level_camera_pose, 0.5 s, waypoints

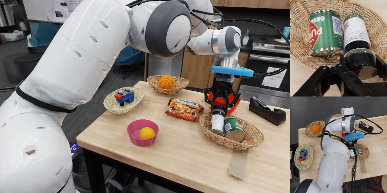R 300 408 600, -15 85 -51, -96 -1 28, 49. Camera 482, 1 49 87, 100 -2 0
R575602400485585449404499528049

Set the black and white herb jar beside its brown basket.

R575582399485586450404500529009
